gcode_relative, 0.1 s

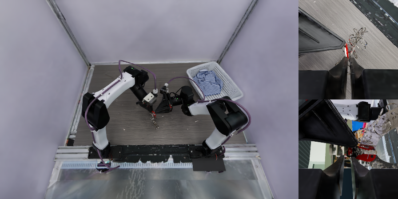R 195 -12 186, -22 98 0, 0 0 -100, 13. L 198 21 187, -57 -59 -57, -72 69 1, 6. Camera -113 15 856, 49 2 -87, 0 -100 -3

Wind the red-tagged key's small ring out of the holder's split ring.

T1 G91 G1 X0.0 Y-3.7 Z0.0 A-0.1 B0.0 C-1.1 S17.3
T2 G91 G1 X-0.2 Y-0.6 Z0.5 A0.0 B-0.4 C0.1 S0.0
